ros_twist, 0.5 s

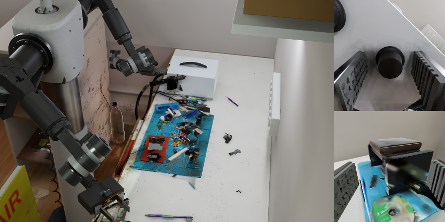R 421 -540 151, 80 -60 -6, -60 -80 1, 62. L 370 477 99, 100 0 1, 0 -77 64, 42. Camera 785 -1495 1327, -16 79 -59, 98 20 0

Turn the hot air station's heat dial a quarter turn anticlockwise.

right_twist: {linear: {x: 0.000, y: 0.000, z: 0.000}, angular: {x: 0.00, y: 0.00, z: 0.00}}
right_gripper: {position: 0.061}
left_twist: {linear: {x: 0.000, y: -0.002, z: -0.001}, angular: {x: 0.00, y: 0.00, z: 0.00}}
left_gripper: {position: 0.016}
